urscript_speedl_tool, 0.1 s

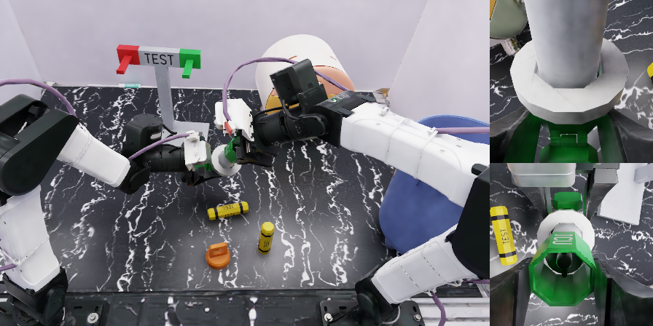R 17 505 524, -77 59 23, -11 -49 87, 47. L -27 611 577, 95 19 23, 11 48 -87, 46. Camera 708, 4 72 69, 100 -6 0

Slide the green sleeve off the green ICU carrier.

speedl(in_tool([0.038, -0.003, -0.060, 0.00, 0.00, 0.00]), a=5) # right
rq_move(250) # right
speedl(in_tool([0.000, 0.000, 0.000, 0.00, 0.00, 0.00]), a=5) # left
rq_move(153) # left
